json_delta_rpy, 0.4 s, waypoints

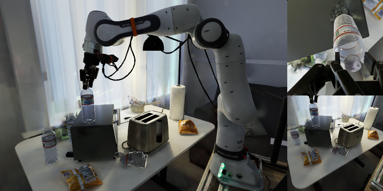R 633 271 395, 24 9 -97, -35 93 0, 45. Camera -53 797 567, 53 -80 -26, -83 -55 0

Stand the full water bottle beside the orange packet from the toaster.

{"arm": {"position": {"x": 5.6, "y": 2.2, "z": -0.7}, "rotation": {"roll": 0.1, "pitch": -0.1, "yaw": 0.0}, "grip": 0.00}}
